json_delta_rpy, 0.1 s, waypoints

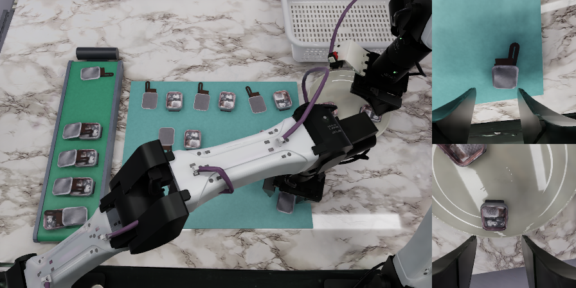R 400 -346 62, 4 11 -99, 95 -30 0, 55. L 195 -138 41, 14 -1 -99, -22 -98 -2, 52. Camera 7 3 704, 40 0 -92, 2 -100 1

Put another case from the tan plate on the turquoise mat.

{"right": {"position": {"x": -2.6, "y": 2.7, "z": -4.5}, "rotation": {"roll": 2.0, "pitch": 0.5, "yaw": 1.1}, "grip": 0.64}, "left": {"position": {"x": -3.5, "y": -7.6, "z": -2.2}, "rotation": {"roll": -1.4, "pitch": -1.0, "yaw": 0.3}, "grip": 0.59}}
